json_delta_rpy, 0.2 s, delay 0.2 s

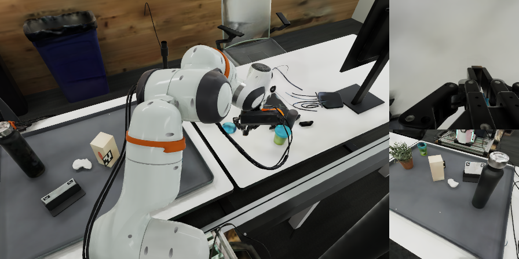R 376 -545 65, -1 0 -100, 42 91 0, 13. Camera -203 -9 892, 61 -30 -73, -44 -90 0

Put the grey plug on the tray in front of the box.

{"arm": {"position": {"x": 2.2, "y": 31.2, "z": 8.2}, "rotation": {"roll": 0.1, "pitch": -0.1, "yaw": -2.3}, "grip": 0.00}}
